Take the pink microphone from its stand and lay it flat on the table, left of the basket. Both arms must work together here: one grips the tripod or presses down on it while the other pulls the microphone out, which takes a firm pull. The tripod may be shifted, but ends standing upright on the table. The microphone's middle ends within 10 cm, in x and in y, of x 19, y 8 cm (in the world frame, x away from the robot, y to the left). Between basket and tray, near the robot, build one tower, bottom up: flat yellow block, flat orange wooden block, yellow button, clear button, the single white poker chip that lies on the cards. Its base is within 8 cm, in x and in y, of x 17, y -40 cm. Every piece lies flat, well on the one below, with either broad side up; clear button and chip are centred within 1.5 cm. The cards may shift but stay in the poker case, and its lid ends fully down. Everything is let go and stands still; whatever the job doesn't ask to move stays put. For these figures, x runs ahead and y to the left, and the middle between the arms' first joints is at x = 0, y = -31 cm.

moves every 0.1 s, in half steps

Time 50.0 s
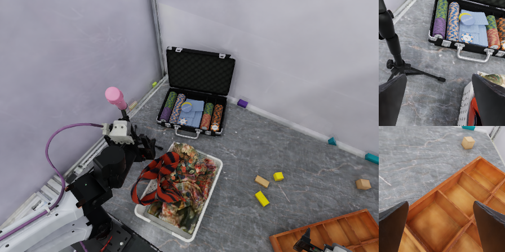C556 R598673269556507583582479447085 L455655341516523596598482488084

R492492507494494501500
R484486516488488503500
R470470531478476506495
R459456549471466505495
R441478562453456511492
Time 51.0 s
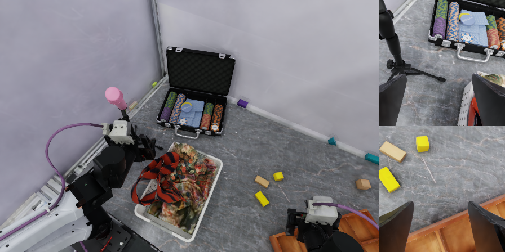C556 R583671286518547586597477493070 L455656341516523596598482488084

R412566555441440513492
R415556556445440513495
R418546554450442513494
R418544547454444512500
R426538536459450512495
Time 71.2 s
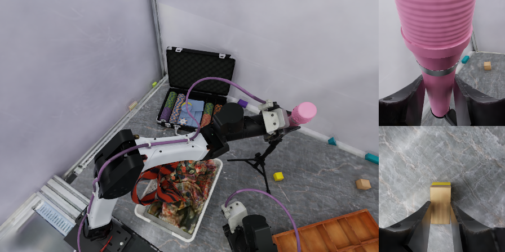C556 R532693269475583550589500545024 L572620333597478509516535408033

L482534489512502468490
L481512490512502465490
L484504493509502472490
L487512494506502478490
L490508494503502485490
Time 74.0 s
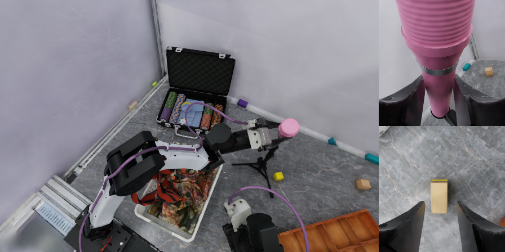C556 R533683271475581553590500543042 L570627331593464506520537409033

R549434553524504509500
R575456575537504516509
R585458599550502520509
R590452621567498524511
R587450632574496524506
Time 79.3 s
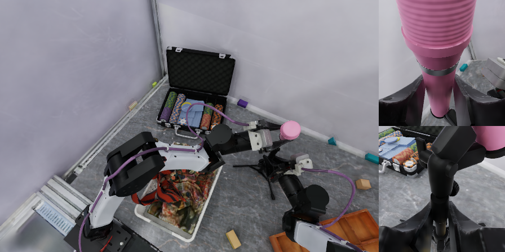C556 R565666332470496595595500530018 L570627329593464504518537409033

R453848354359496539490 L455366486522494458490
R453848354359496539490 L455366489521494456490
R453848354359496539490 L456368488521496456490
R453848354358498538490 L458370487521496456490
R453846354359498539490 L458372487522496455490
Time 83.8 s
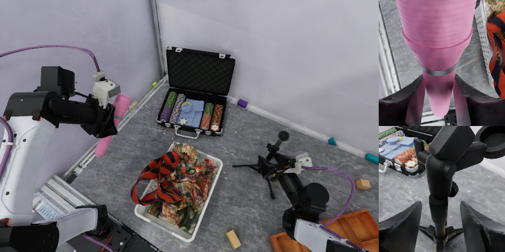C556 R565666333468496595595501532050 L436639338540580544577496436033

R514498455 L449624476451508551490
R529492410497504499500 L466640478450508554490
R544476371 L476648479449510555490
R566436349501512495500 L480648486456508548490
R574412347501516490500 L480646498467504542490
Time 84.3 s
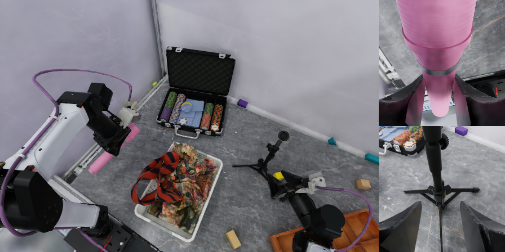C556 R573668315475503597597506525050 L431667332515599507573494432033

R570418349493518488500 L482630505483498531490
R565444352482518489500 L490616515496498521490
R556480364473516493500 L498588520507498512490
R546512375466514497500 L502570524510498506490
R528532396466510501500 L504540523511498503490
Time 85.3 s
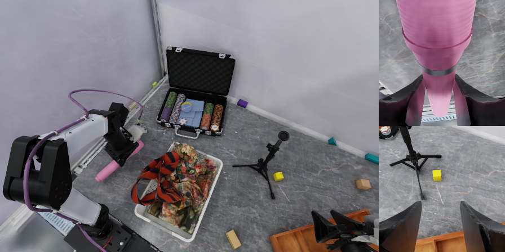C556 R591654283494518598600503506050 L429689334503600502574499432033

R490508487500496496500 L504508500
R491506489500496496500 L503518498
R492504491 L502524499
R495504491 L502528499
R499504494 L501528502
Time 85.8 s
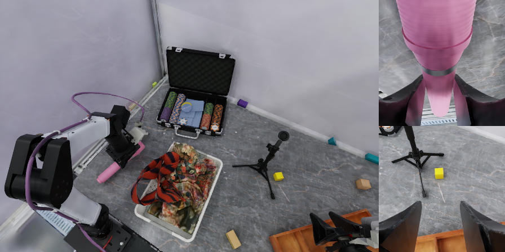C556 R589655281492519598600501508050 L429692333503600502573499432033

R501504497 L502528503
L500520504
L500512504
L500504504
hold
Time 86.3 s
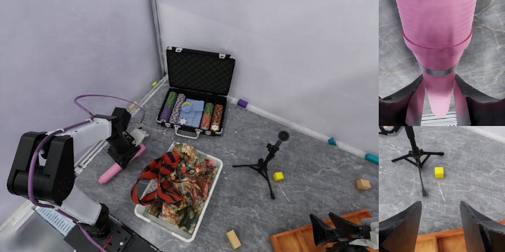C556 R589655281492519598600501508050 L429695333503600502573499432033

hold
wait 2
L499502498498500501520
L501502497498500501520
L501502497500500500519
hold
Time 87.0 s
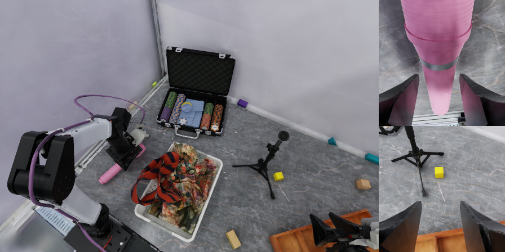C556 R589655281492519598600501508050 L429696333503600502573499432052

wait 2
L502498503
L501472502
L501448502
L504410507
L510374517505502497500
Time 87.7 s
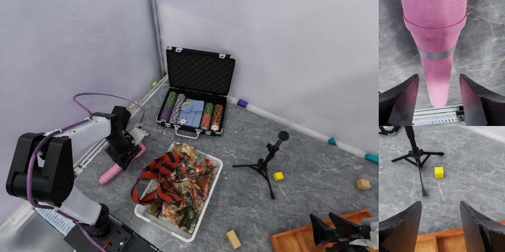C556 R589655281492519598600501508050 L429690334503600501573499432052

L532374539509508488500
L550394547508514482500
L583426568507522468509
L608446588509530460509
L623458607511536455511
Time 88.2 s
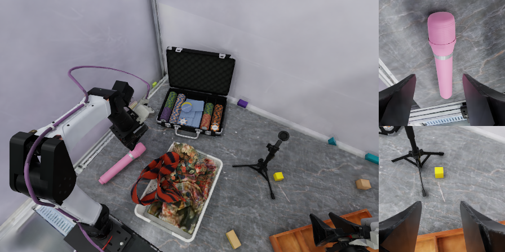C556 R589655281492519598600501508050 L443673350518598510566496425061

L631458616515540450506
L636458625520542447509
L639460630523542443506
L643474632526544441509
L645484636528544440506
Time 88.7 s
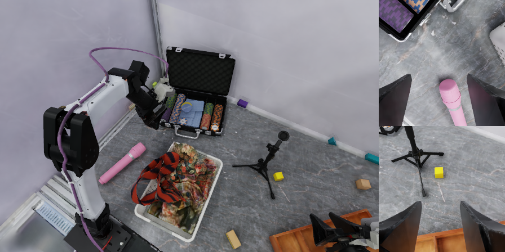C556 R589655281492519598600501508050 L464671372544589513549488414073

L642498631529544442508
L639506630529544442505
L625508613529540446507
L611508600529536451500
L589498575524530458500
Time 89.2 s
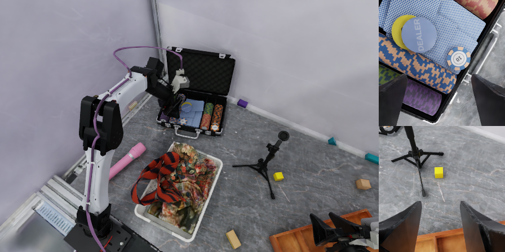C556 R590655281492519598600501508050 L484679392567573510529487405082

L577486566525526463500
L554476545521520472500
L537470527518516478500
L524468514513512483500
L520468514513512486500
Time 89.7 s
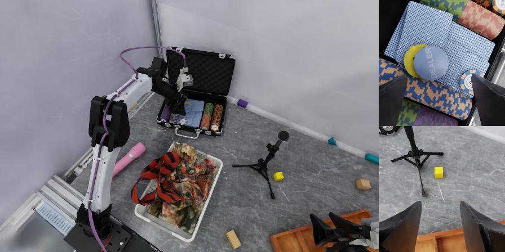C556 R590655281492519598600501508050 L490681397574566509522489403082

L517470513512510489500
L517472513512510489500
L513480506507508492500
L508492502503504494500
L504498502
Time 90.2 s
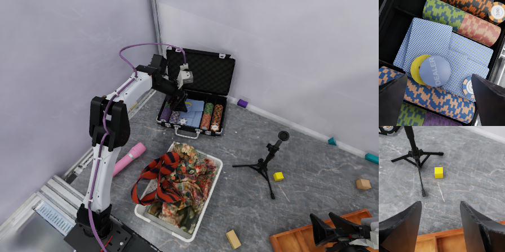C556 R590655281492519598600501508050 L492677399578562509517493402082

hold
L497504499
L497506499
L497506499
L497506499
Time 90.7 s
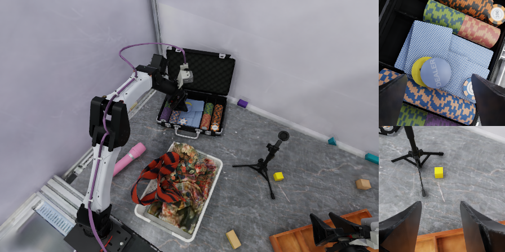C556 R590655281492519598600501508050 L493676399579561510517494402082

L496506498
L496506498
L496506498
L496506498
L496504498
L497504499
hold
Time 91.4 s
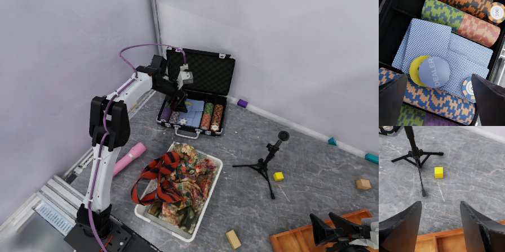C556 R590655281492519598600501508051 L492677399579561509517493402082

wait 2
L504508511
L507518521
L507518521
L506520522
L504514516
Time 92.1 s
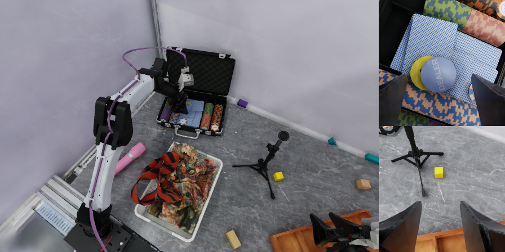C556 R590655281492519598600501508051 L493683400578562508517491402082

L505506518
L504504516507500500500
L504506516507500500500
L504504514507500500500
L503510512
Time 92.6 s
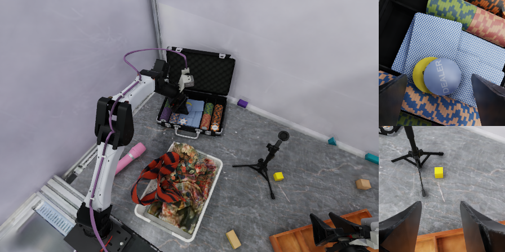C556 R590655281492519598600501508051 L493685402578562508517492402082

L502516508
L501518506
L499518503
L499512503
L499510503
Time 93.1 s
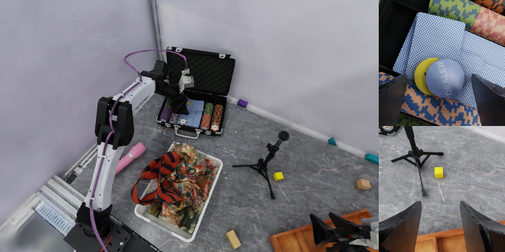C556 R590655281492519598600501508051 L494686402579561509517493402082

L499508503
L499508503
L500508500
L500508500
L500506500
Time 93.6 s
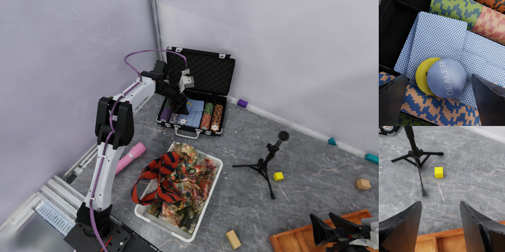C556 R590655281492519598600501508051 L493686403578561510517494402082

L500506500
L499504498
L499504498
L499504498
L499504498
L499504498
L499504498
L499504498
hold
L499504498
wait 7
L499502498497500499460
L499502498497500499460
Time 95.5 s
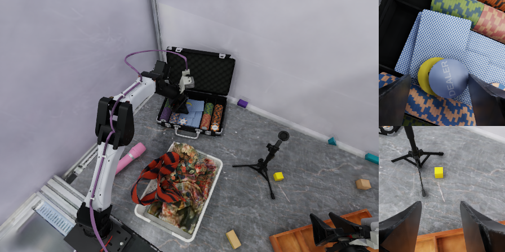C556 R590655281492519598600501508051 L493687403578562510517495402060

L501500497497500499460
L500500493496500500460
L500500493496500500460
L500500493496500500460
L500478493
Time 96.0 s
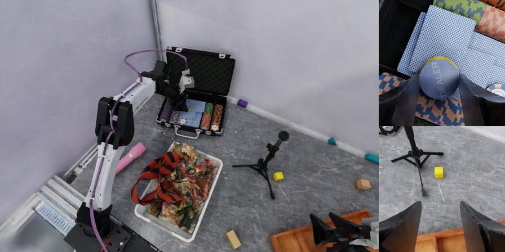C556 R590655281492519598600501508051 L493687404578562510517495402048

L499454491
L496424472497498499490
L492394458501496497490
L487356434507492496490
L481320411513488495490
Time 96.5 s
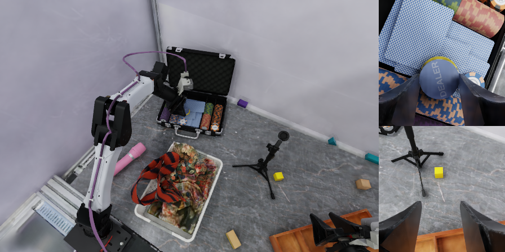C556 R590655281492519598600501508051 L490684393575566504519483403048

L492296401526488492490
L503288397533486490490
L524324389535486489490
L540368380531484489490
L553412375527484491490
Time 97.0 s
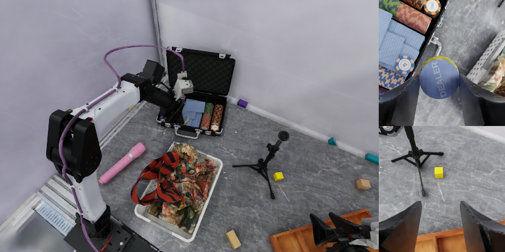C556 R590655281492519598600501508051 L491661364574567509524486404048

L562432379526482490490
L565434384528478489490
L566430390530476485490
L567426392531474482490
L567426392530472480490
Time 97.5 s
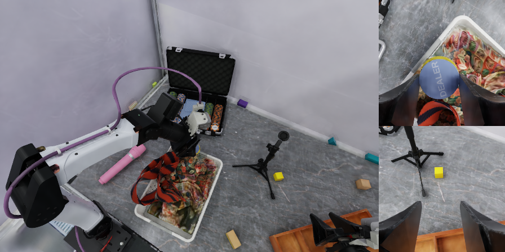C556 R590655281492519598600501508051 L502660331570571513528491404048

L567430392527470478490
L567432392524468477490
L567436392523466475490
L567436392520464475490
L566452393518464471490
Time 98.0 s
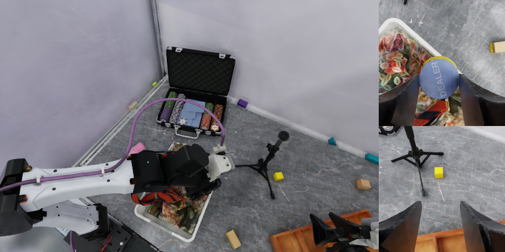C556 R590655281492519598600501508051 L513659299567572521531500405048

L563468397515462470490
L555504415513464470490
L550540430509466472490
L541554458506470471490
L541546474504474467490
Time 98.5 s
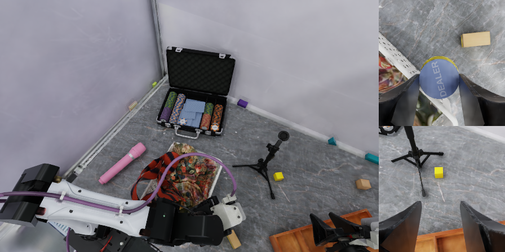C556 R590655281492519598600501508051 L516674278562572531537508407048

L546516488503478461490
L550498490502482460490
L546474496501486462490
L539464503499488466490
L534458511499490470490
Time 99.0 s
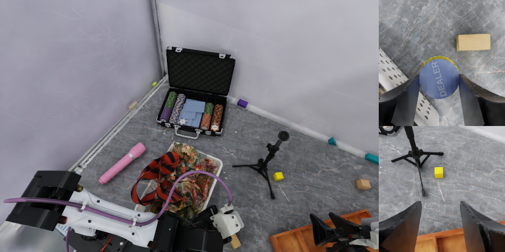C556 R590655281492519598600501508051 L518681275564569534542506409048

L529456511500490472490
L529456511501490474490
L528456509501492474490
L527458510502492476490
L524462505500496479490
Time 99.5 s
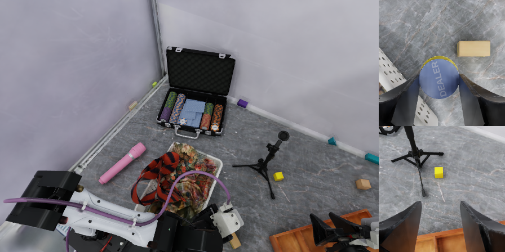C556 R590655281492519598600501508051 L520680276566565537545505411048

L520464502499498482490
L514472501499498487490
L509484499498500492490
L502498499
L499506498
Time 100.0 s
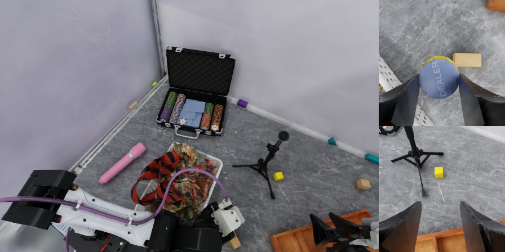C556 R590655281492519598600501508051 L522675276571559538546501411048

L497506495
L497506495
L496506498
L497506499
L496506498
L498506497
L496506498
L497506499
L497504499
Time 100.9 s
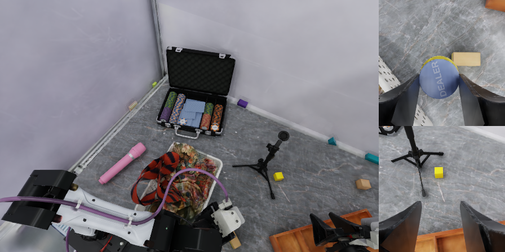C556 R590655281492519598600501508051 L522676276571560537546500411048

L497504499
hold
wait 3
L519512489
L536522479
L559534466
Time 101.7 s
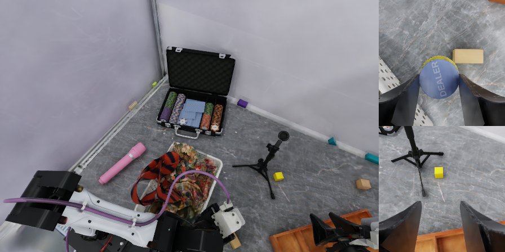C556 R590655281492519598600501508051 L523682275567564537545504411048

L584530457
L586514460500498488490
L576506472502496483490
L553500488502494483490
L539498496503494485490
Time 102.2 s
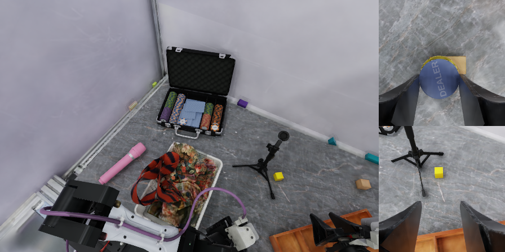C556 R590655281492519598600501508051 L531689269567565535544504410048

L534494499501494486490
L530492499502494487490
L525494499503496489490
L523496500501496490490
L521494500501496490490
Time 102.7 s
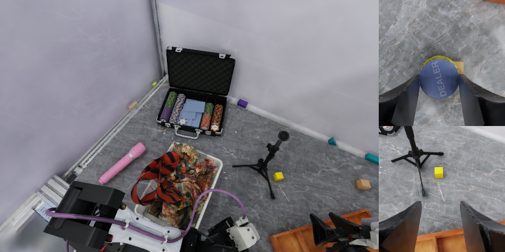C556 R590655281492519598600501508051 L532690269569563536545502411048

L519494501502496492490
L514496501503496494490
L514496501503496494490
L514494501503496494490
L514494501503496494490
